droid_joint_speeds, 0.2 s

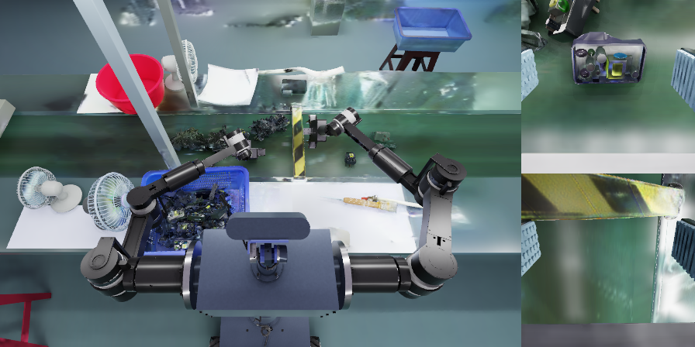R joints -8 68 -56 69 51 -52, 716 -210 134, 58 12 -81, 81 0 58, 81. L joints 11 90 -53 130 -64 117, 634 72 90, 58 0 -82, 1 -100 1, 82. Camera -140 7 1266, 49 1 -87, 0 -100 -1

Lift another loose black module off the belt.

[0.00, 0.00, 0.00, 0.00, 0.00, 0.00, 0.00, 0.01, 0.07, 0.07, -0.03, -0.02, 0.06, 0.00]
